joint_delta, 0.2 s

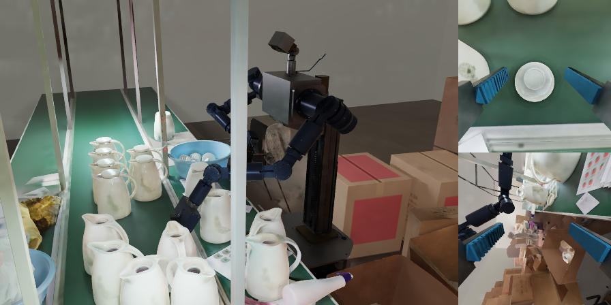R joints 148 -61 -35 116 -71 -31 15, 192 16 201, 17 96 -21, 17 -24 -96, 92. L joints -129 -89 123 -52 -6 54 -27, 697 371 63, 56 -2 -83, -4 -100 0, 80. Camera 950 1741 926, -32 -88 -34, -94 34 0

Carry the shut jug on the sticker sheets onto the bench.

R484504519498505517464501 L499502499492498508500501
